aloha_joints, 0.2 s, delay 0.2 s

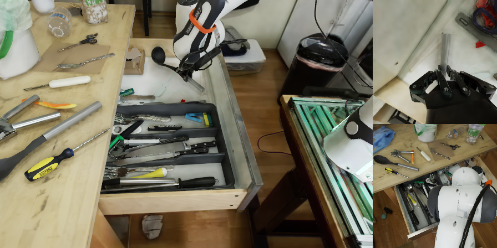R joints -20 50 -20 -107 13 158 0, 468 -428 59, -5 -17 -98, 69 70 -16, 20. Camera 501 367 666, -4 -65 -76, -100 -1 6
[-0.351, 0.880, -0.342, -1.861, 0.228, 2.754, -0.007, 0.24]

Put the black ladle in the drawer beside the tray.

[-0.377, 0.914, -0.318, -1.825, 0.248, 2.755, -0.017, 0.41]
